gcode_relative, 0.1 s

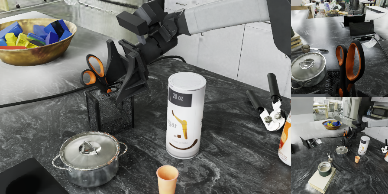R 583 -51 105, 57 75 -34, 79 -61 0, 73. Camera 287 567 488, 28 -82 -50, -94 -33 0

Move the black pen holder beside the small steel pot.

G91 G1 X0.0 Y0.9 Z0.1 A0.0 B0.0 C0.1 S72.9
